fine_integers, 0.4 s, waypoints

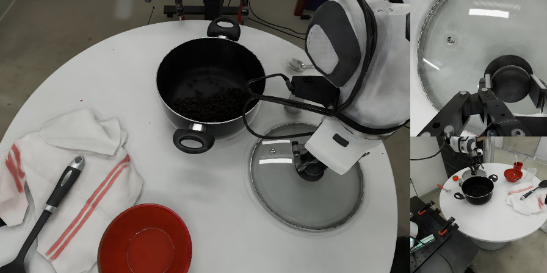R 719 180 48, -1 0 -100, 1 100 0, 46. Camera 912 -44 560, -46 1 -89, 2 100 0
71890,18017,4841,-225,-31364,17,4574

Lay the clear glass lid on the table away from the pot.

71999,18007,4709,-260,-31367,30,580
